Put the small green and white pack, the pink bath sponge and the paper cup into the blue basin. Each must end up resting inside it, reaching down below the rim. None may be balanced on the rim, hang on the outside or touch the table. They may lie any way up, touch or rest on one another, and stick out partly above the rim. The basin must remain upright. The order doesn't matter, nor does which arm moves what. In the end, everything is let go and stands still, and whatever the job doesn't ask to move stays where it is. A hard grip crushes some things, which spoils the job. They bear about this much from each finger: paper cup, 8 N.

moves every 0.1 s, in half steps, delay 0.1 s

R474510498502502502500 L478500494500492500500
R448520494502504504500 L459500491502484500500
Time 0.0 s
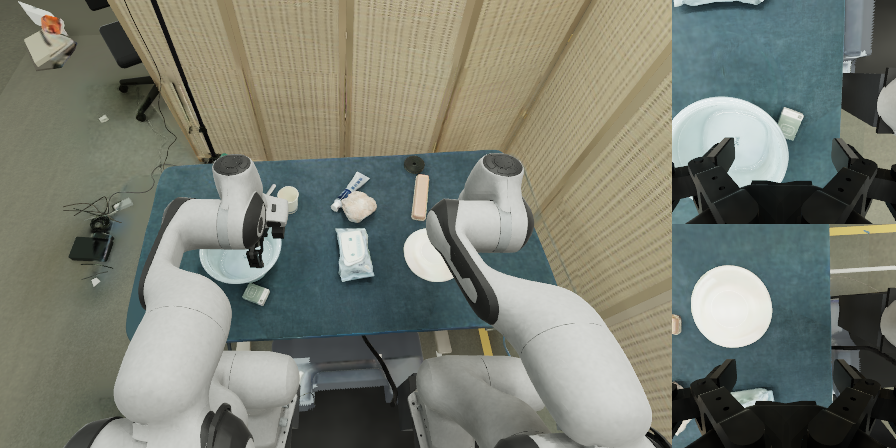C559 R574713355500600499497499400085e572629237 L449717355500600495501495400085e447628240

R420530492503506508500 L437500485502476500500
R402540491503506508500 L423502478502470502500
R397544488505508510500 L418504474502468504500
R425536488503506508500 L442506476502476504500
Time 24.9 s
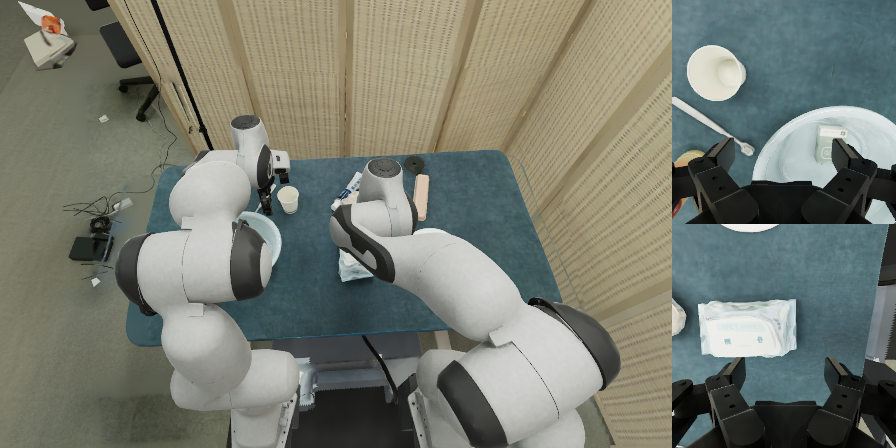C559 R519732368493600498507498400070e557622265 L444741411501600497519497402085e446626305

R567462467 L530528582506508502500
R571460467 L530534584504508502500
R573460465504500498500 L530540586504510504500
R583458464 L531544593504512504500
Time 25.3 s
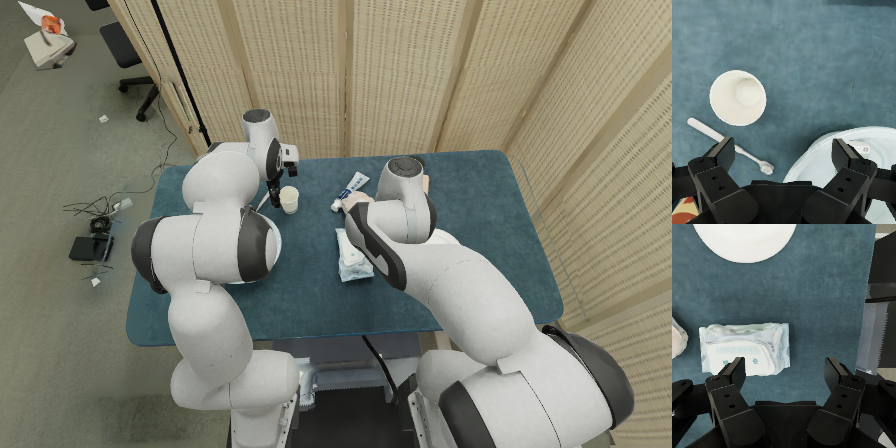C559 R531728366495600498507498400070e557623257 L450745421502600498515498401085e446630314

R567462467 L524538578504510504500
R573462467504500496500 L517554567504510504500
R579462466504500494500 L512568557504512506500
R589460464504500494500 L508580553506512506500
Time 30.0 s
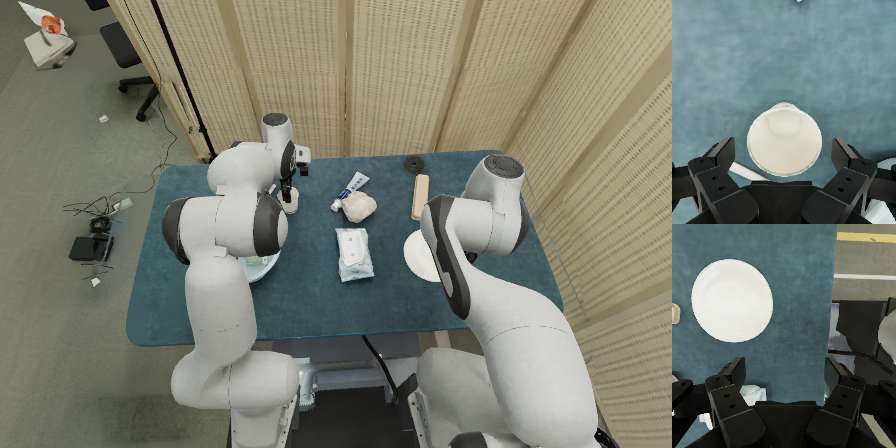C559 R574712354500600500507500400070e558630236 L455761436500600500506500400085e448642331

L492514495
L494532496
L494550496
L496564500
L498572502
L498564504
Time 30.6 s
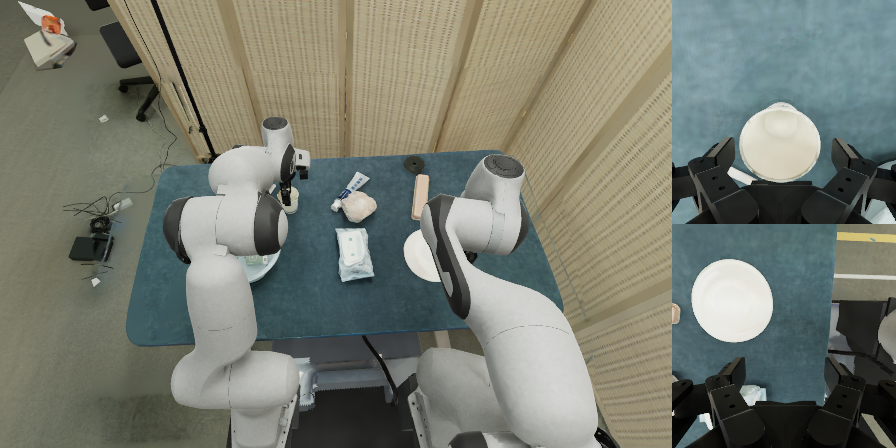C559 R574712354500600500507500400070e558630236 L455765434500600499506499400085e448643332

L498552506
L497534508
L497520508
L497514508
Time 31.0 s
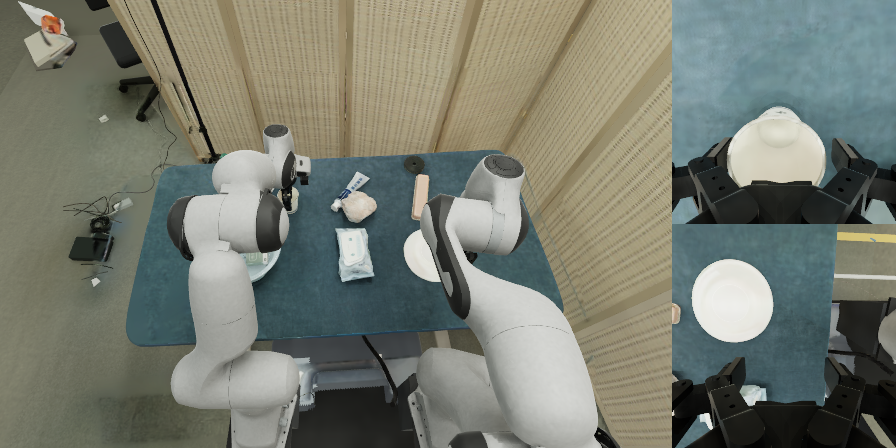C559 R574712354500600500507500400070e558630236 L455771434500600498506498400085e448646334

L497512508
L497512508502500500479
L497512508502500500479
L498512506502500500483
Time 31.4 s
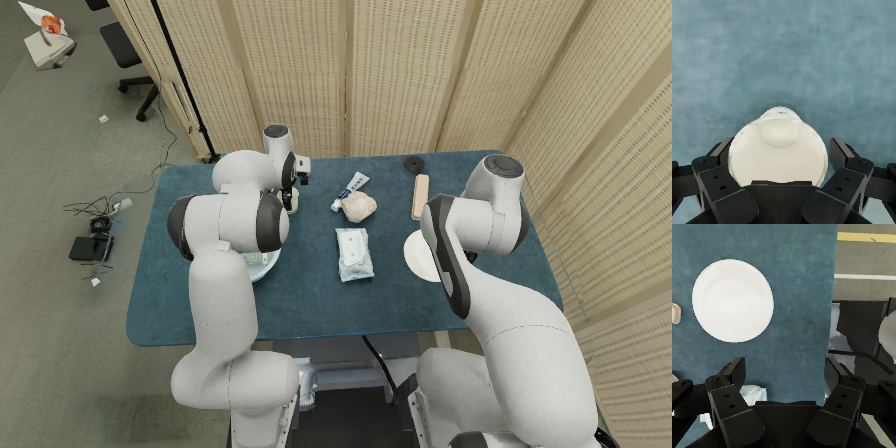C559 R574712354500600500507500400070e558630236 L455771434500600499506499400076e448646335

L498510504502500500492
L498508502
L498506502
L498502500
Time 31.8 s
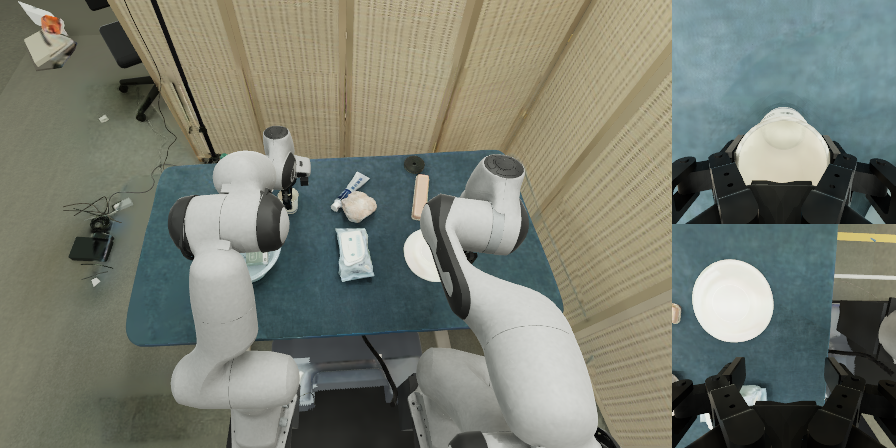C559 R574712354500600500507500400070e558630236 L455773435500600500506500400064e448647335

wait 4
L500482500
L500466500
L500442500
L500418498
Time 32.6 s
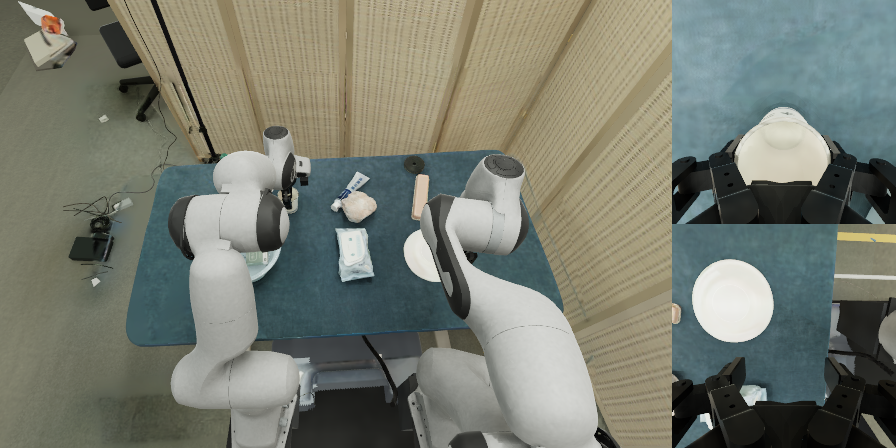C559 R574712354500600500507500400070e558630236 L455772436500600501506501400064e448646335

L499408492
L499406488
L501430484
L501456482
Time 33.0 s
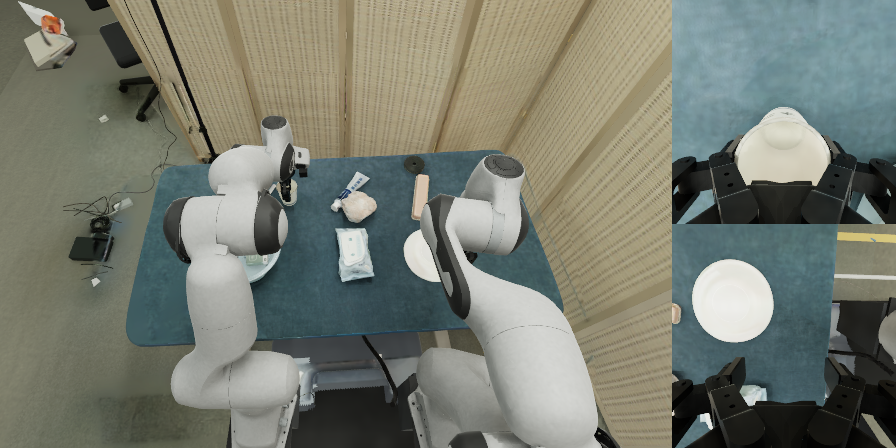C559 R574712354500600500507500400070e558630236 L455762437500600502507502400064e448643332

L501478482494500500500
L501488480494500500500
L501490482494500500500
L503488486
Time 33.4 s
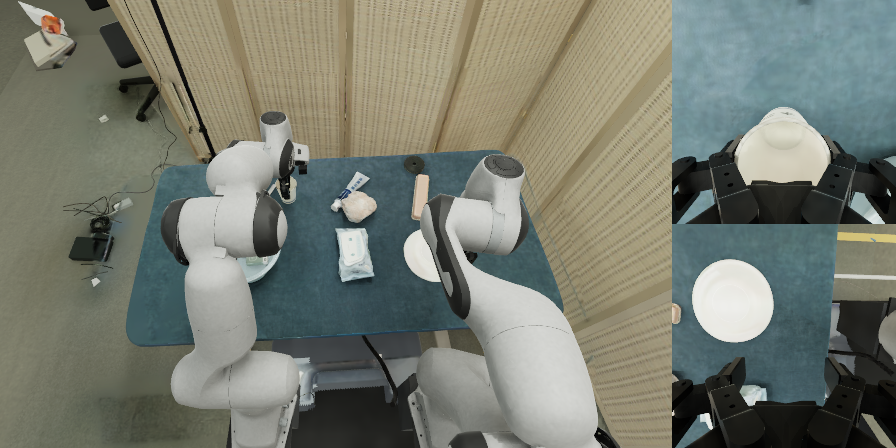C559 R574712354500600500507500400070e558630236 L454759437500600501507501400064e448642330

L503488490
L502490494
L504494496
L502498496
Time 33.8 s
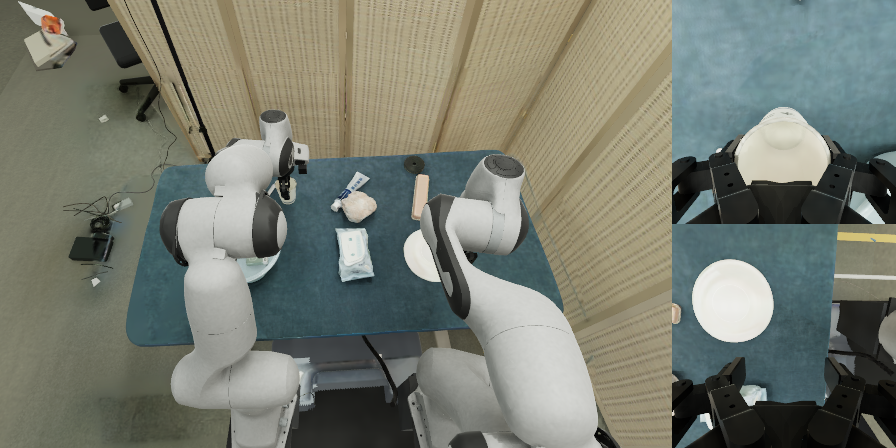C559 R574712354500600500507500400070e558630236 L454758436499600500506500400064e448641329

L502502496
L500504496
hold
hold
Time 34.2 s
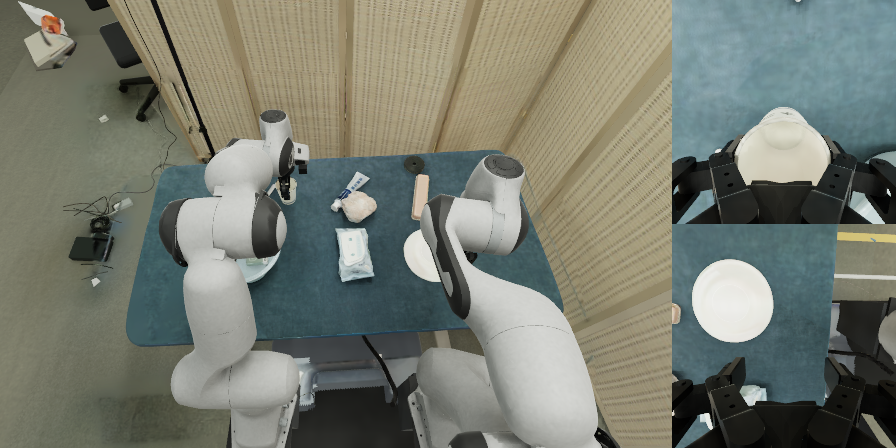C559 R574712354500600500507500400070e558630236 L455758435500600500506500400064e448641329

hold
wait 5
L500474500
L498448500
L478422474
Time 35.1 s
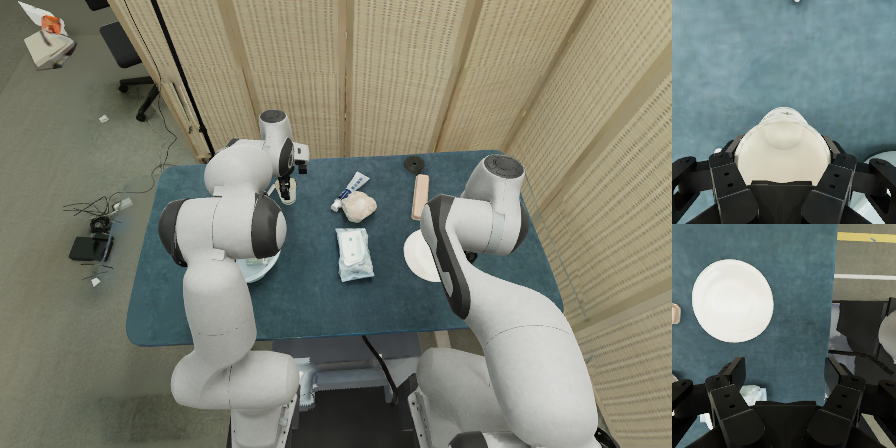C559 R574712354500600500507500400070e558630236 L454757435500600500506500400064e448640328

L458406447
L443422426
L436442413
L439464409
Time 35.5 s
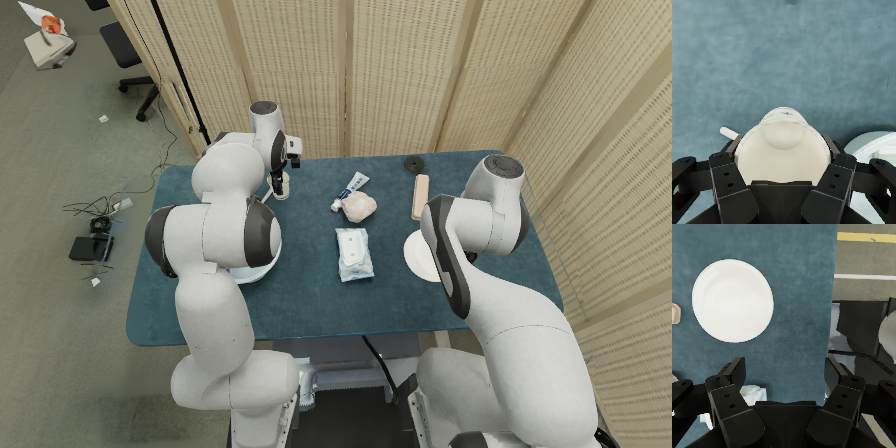C559 R574712354500600500507500400070e558630236 L449745431499600502508502400064e446634321

L441480409
L442486411
L442488417
L442488419
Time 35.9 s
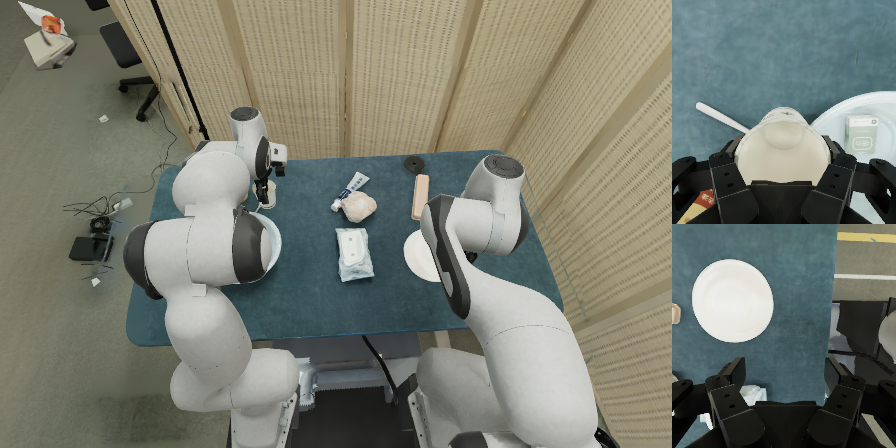C559 R574712354500600500507500400070e558630236 L439741418499600499508499400064e444628310

L440488423
L441488425
L441488425
L441486427
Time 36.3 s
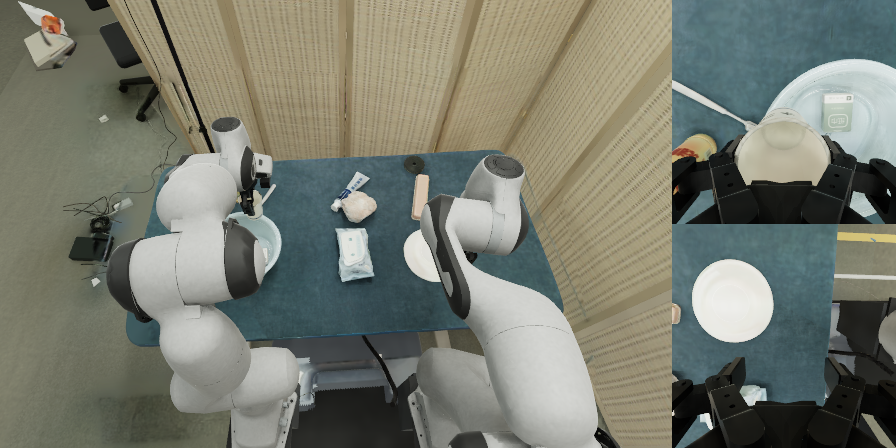C559 R574712354500600500507500400070e558630236 L430740406499600498508498400064e443625301

L441486429
L441490429
L439492427504502498500
L441496429504504498500
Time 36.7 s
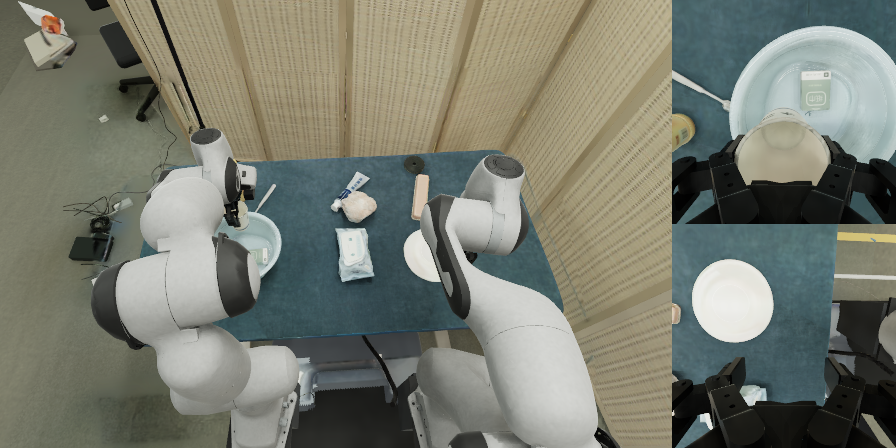C559 R574712354500600500507500400070e558630236 L420739395499600498508498400064e443622293

L445514434504504498500
L446532440504504498500
L456540451
L472560472
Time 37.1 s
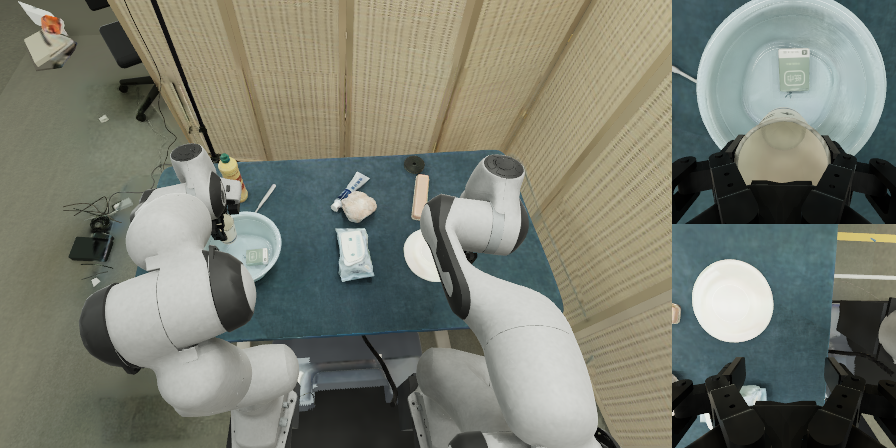C559 R574712354500600500507500400070e558630236 L413740386500600498508498400064e443621286

L485576489
L494588504
L495594512
L493592516
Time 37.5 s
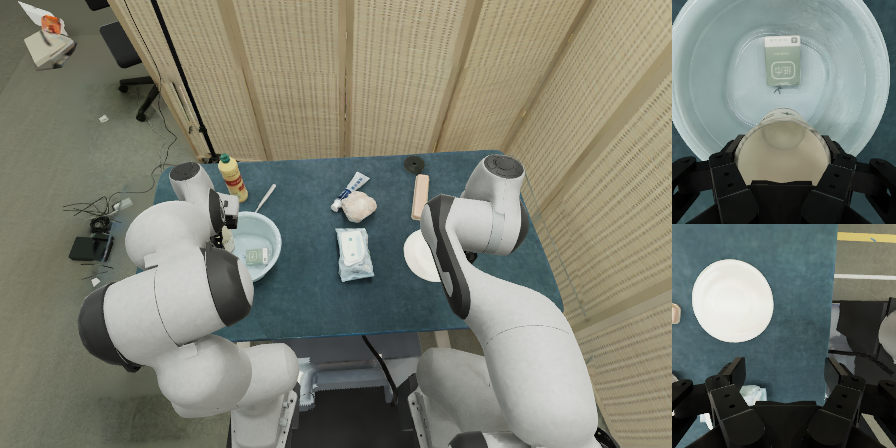C559 R574712354500600500507500400070e558630236 L410751380500600499507499400064e442621288

L493582518
L493570518
L493556518
L493540518
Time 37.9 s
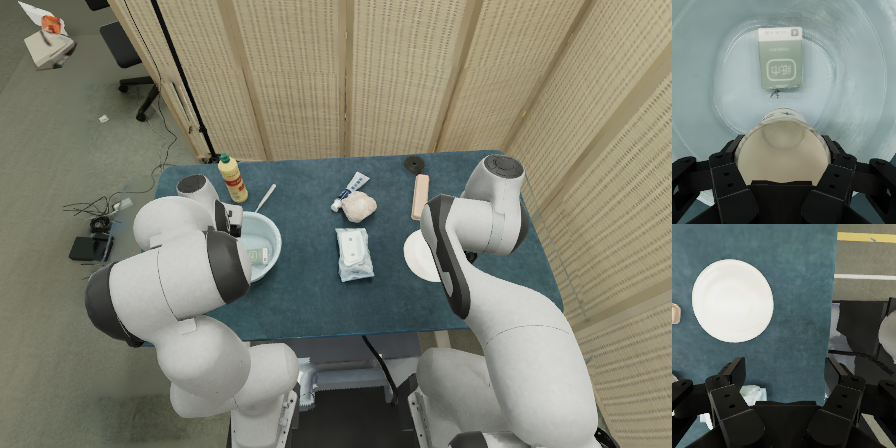C559 R574712354500600500507500400070e558630236 L410762380500600499507499400064e440623296

L495532518
L495528518
L495528518
L495530518
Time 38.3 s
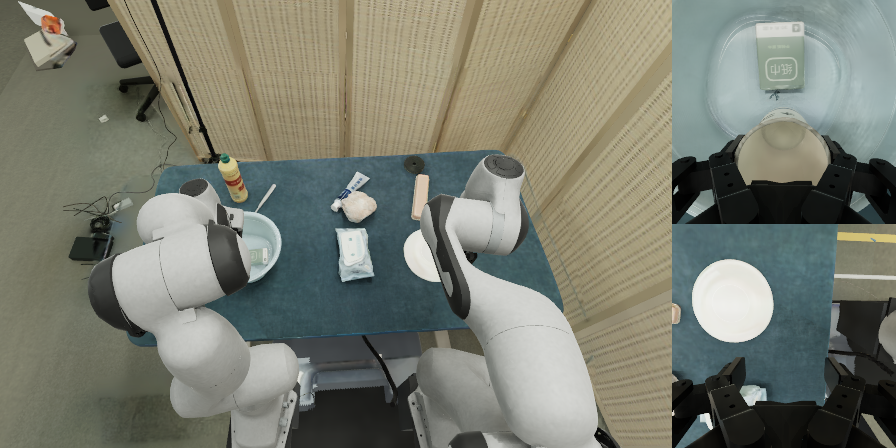C559 R574712354500600500507500400070e558630236 L410766380500600499507499400064e439624300

L495528516
L495528516
L497528516
L497522516
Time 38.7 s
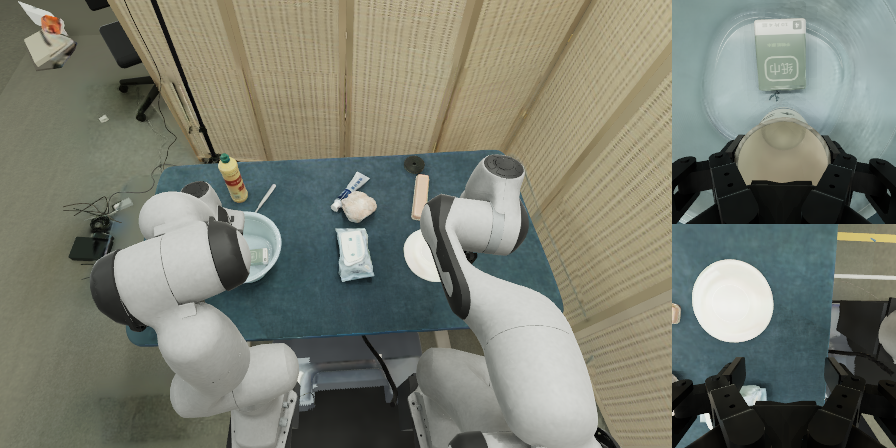C559 R574712354500600500507500400070e558630236 L410768380500600499507499400064e438625302

L497518516
L497514518502502500521
L497512518502502500521
L497510518502502500518
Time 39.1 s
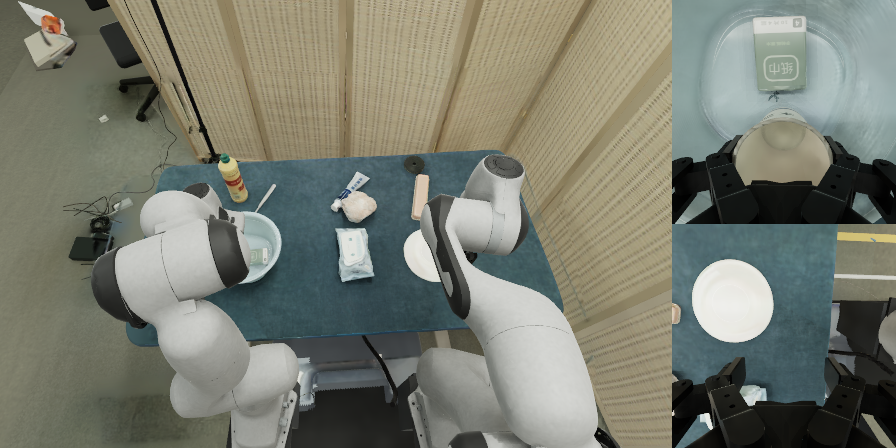C559 R574712354500600500507500400070e558630236 L410770380500600499507499400072e438626303

L497510516502502500509
L497508514
L497504510
L498502506
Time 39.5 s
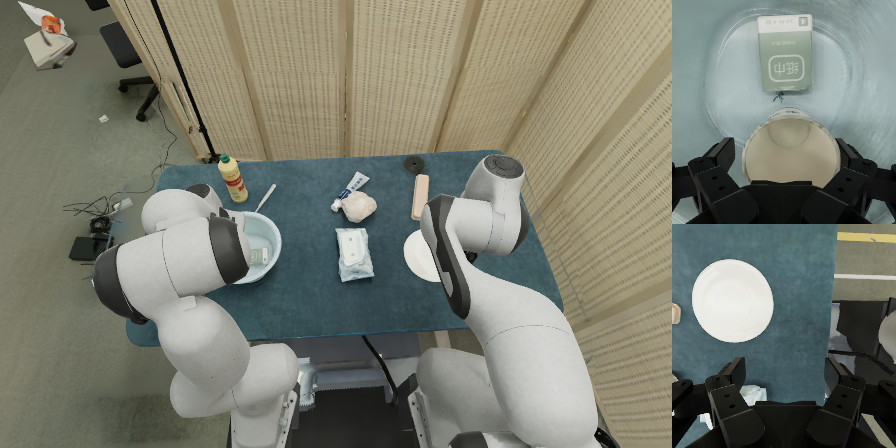C559 R574712354500600500507500400070e558630236 L410771382500600500507500400085e438626305

L496498502
L496498500
L498498498
hold
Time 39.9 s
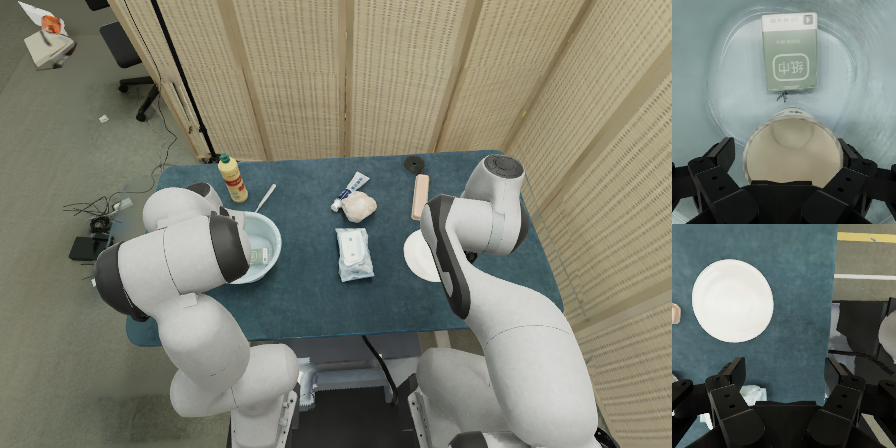C559 R574712354500600500507500400070e558630236 L409771383500600500506500400085e437627306

hold
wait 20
L502470500
L506442500
L541418511502494504500
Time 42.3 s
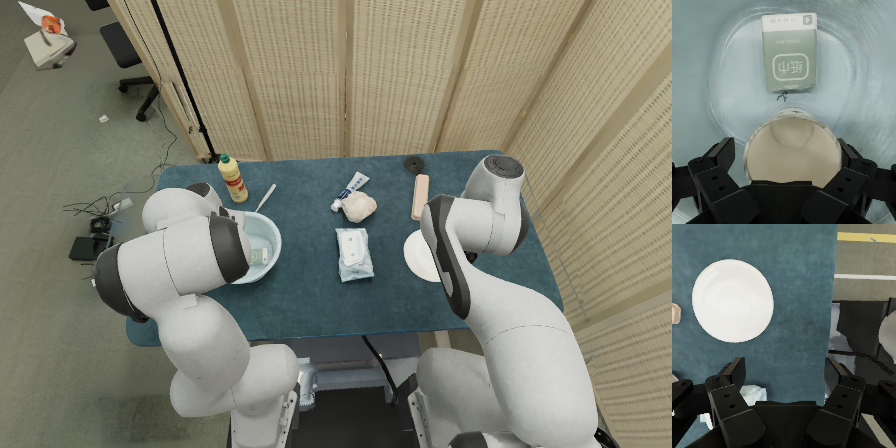C559 R574712354500600500507500400070e558630236 L409770383500600500506501400085e438626304

L575404520505488510500
L596424525505486512500
L605450522505486514500
L599474517505486514500
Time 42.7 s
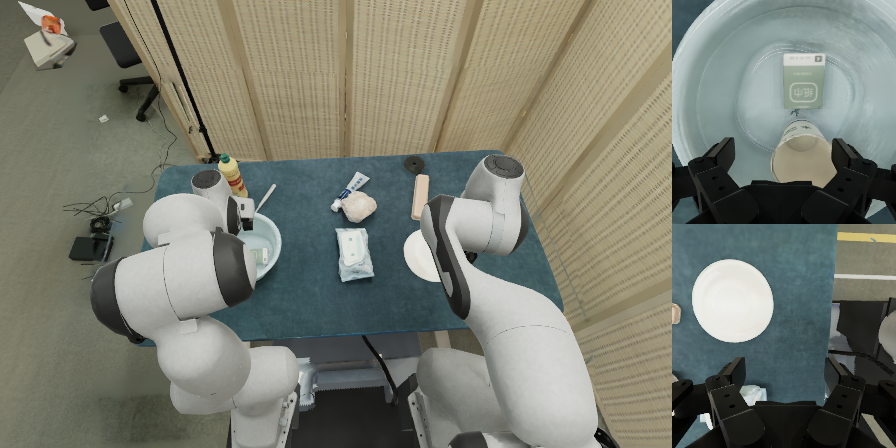C559 R574712354500600500507500400070e558630236 L419758387497600504511505401085e442623296

L568492509501488512500
L561498513503488510500
L563500519505486512500
L574500526507486513500
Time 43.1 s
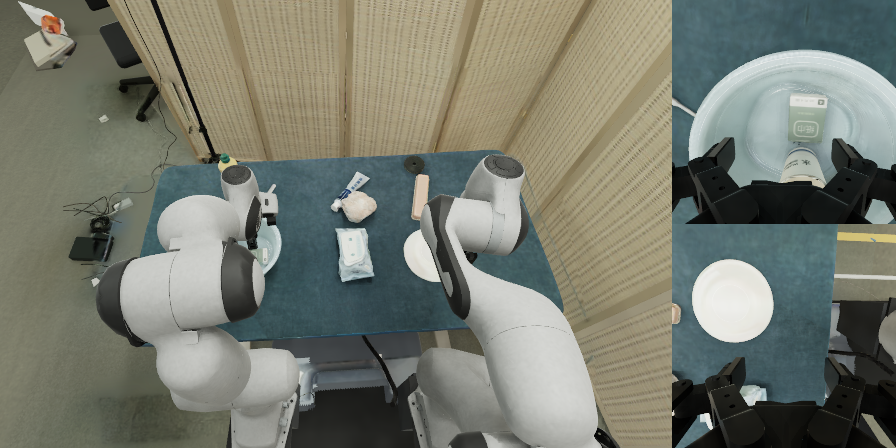C559 R574712354500600500507500400070e558630236 L432755389492599506516508402085e445622293

L562500525507490511500
L568500531507490511500
L569500537509488513500
L577500544511486513500
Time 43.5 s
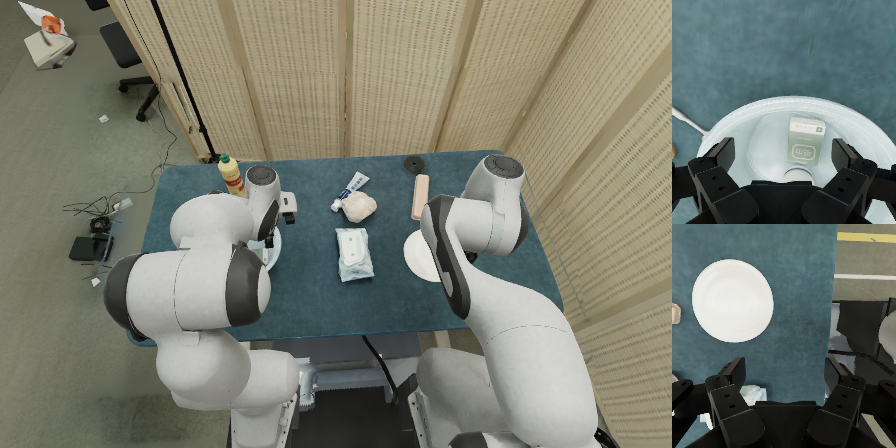C559 R574712354500600500507500400070e558630236 L442755391487599508520510403085e447622293

L565504539507488511500
L567508541507488511500
L569510541505486510500
L577510544507486513500
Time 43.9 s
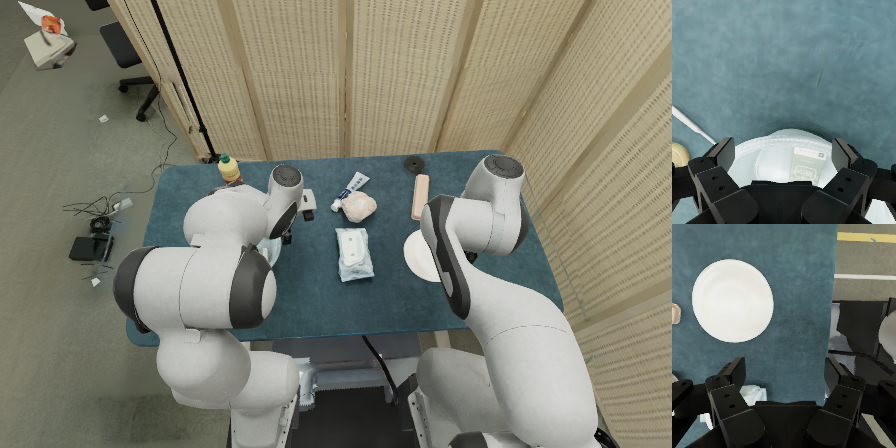C559 R574712354500600500507500400070e558630236 L455754394482597513526518405085e449623295

L563510539503488512500
L569510541505488512500
L571508543505486512500
L581508548507486515500
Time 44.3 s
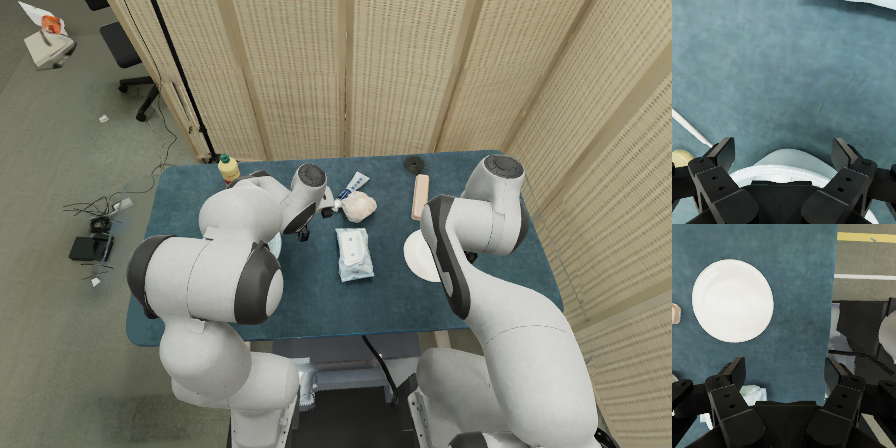C559 R574712354500600500507500400070e558630236 L466753398477596516530522407085e452624298

L565510543505488512500
L569510543507488513500
L571512545509486513500
L581510550511484513500
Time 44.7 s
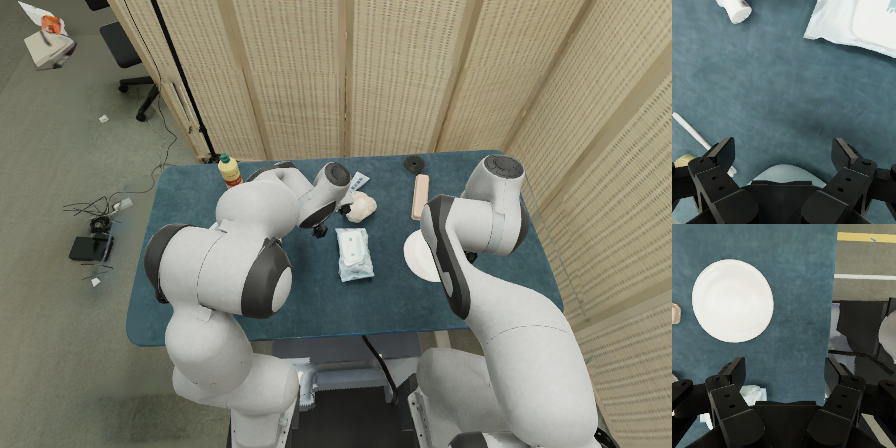C559 R574712354500600500507500400070e558630236 L477753401473594518533527410085e455625303

L567510545507488511500
L571510545507488513500
L573510548509486513500
L582510552511486513500
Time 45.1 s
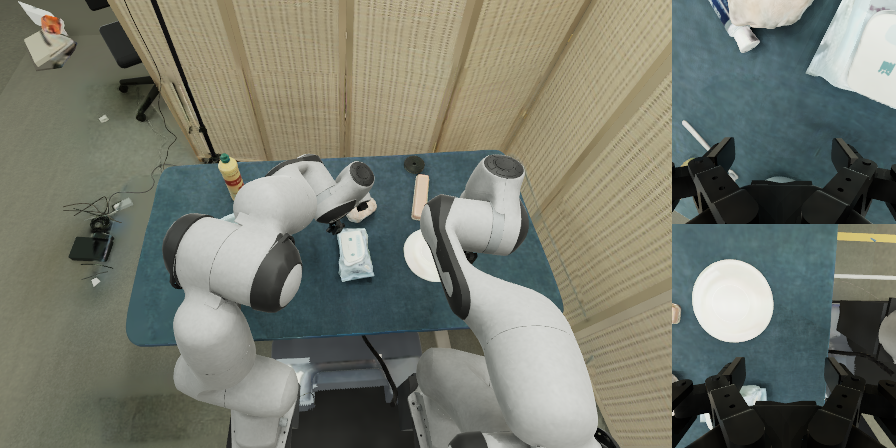C559 R574712354500600500507500400070e558630236 L488753404468593520537532413085e459628307

L569512545509488511500
L573512548511488513500
L575512550511486513500
L584512552513486513500
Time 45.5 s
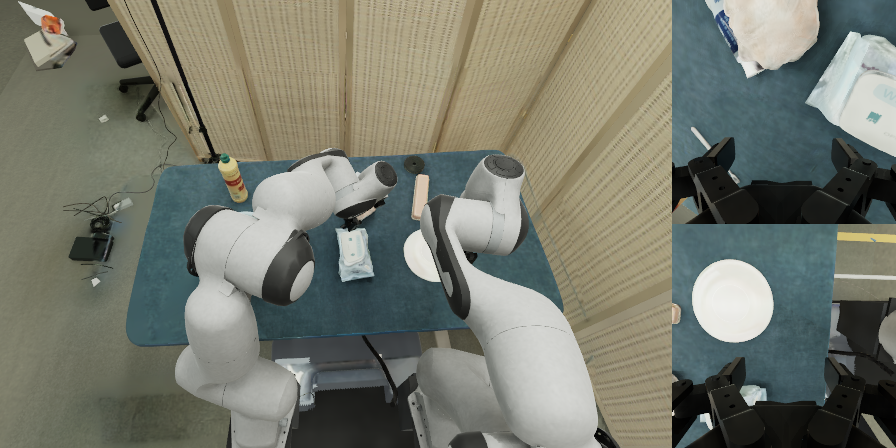C559 R574712354500600500507500400070e558630236 L499752408463590523540537416085e464631312

L571512547511488511500
L575516550513488511500
L574518554513486511500
L576520556513486511500
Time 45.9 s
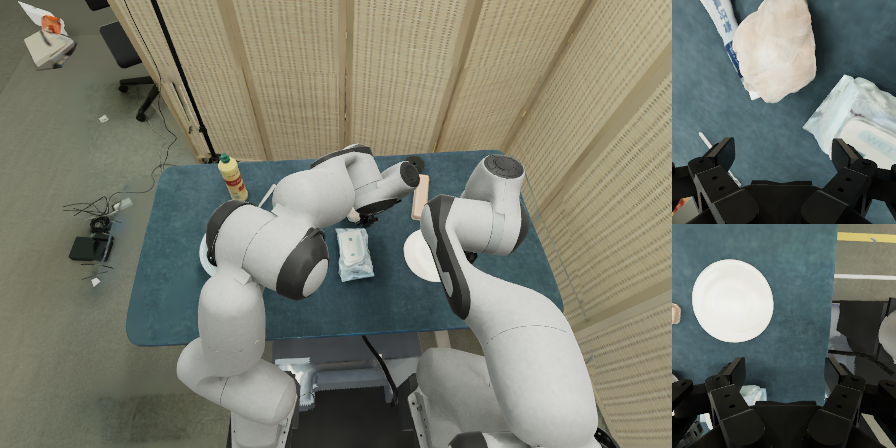C559 R574712354500600500507500400070e558630236 L510752411459588525542543420085e470636317

L568520553513488511500
L550532554511488511500
L532538555511490509500
L518542553509490509500
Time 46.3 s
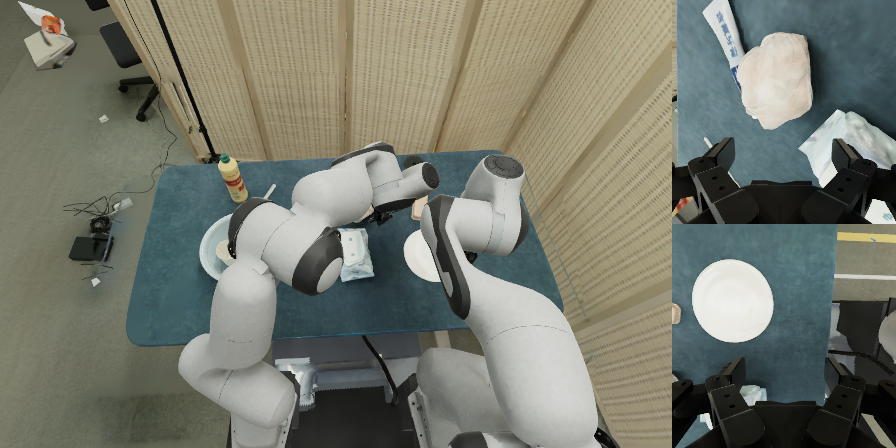C559 R574712354500600500507500400070e558630236 L520754415455585528544548424085e476642322

L508540549509490509500
L507534545507492509500
L507528541508494507500
L507524537508494507500
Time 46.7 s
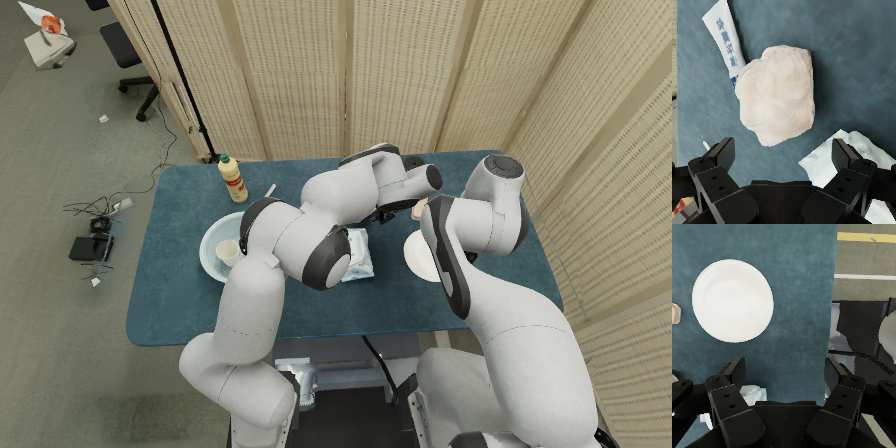C559 R574712354500600500507500400070e558630236 L522758419453584528545550426085e479646325

L507522535510494507500
L505524534510494507500
L506522531508494507500
L502518528506494506500
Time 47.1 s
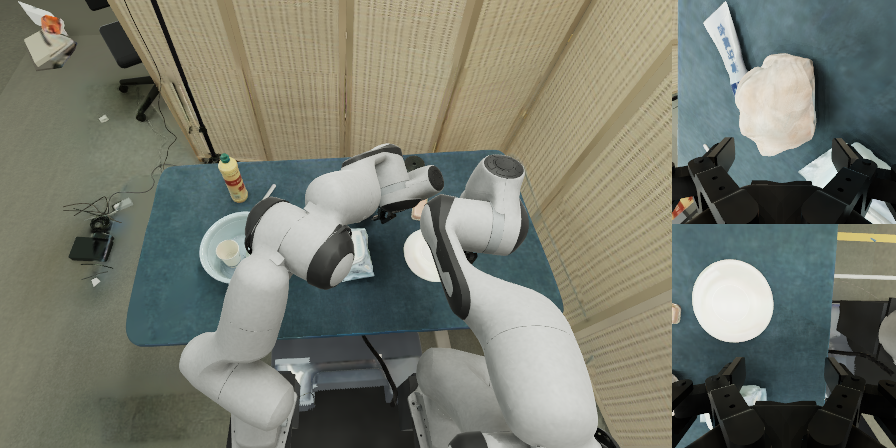C559 R574712354500600500507500400070e558630236 L523760421452583529546551427085e481649327

L500514526506496506500
L498510524506496506500
L498508522506496504500
L499508520506496504500
